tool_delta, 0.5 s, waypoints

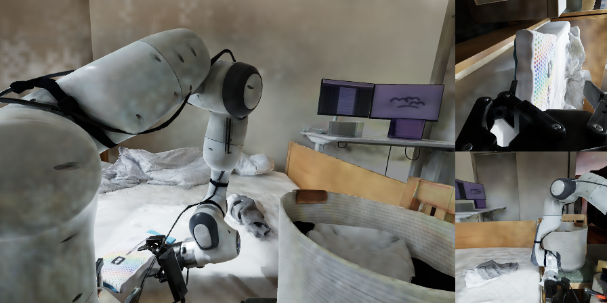R -262 494 558, -92 37 15, -35 -93 13, 89. Camera 552, 1 17 99, 100 -5 0

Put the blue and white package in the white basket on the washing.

R498479553497503499500
